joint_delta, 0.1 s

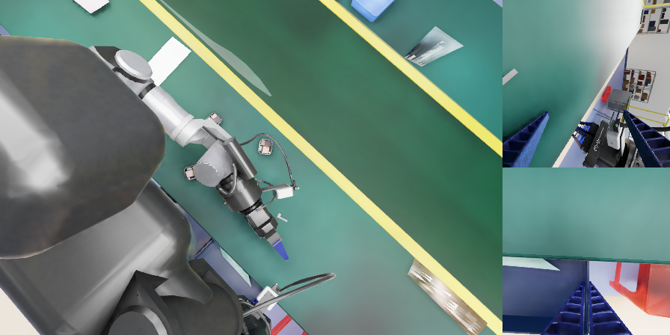R joints 61 -26 -1 -121 -37 34 -110, 2 -348 -54, 34 2 -94, 7 -100 0, 7. L joints -46 10 -79 -80 77 20 45, 150 -278 55, -11 -88 -46, -6 -45 89, 101. Camera 140 -190 944, 12 12 -99, 70 -71 0

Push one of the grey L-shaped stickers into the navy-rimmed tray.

R500500500500500500500493 L536501490464390505419501
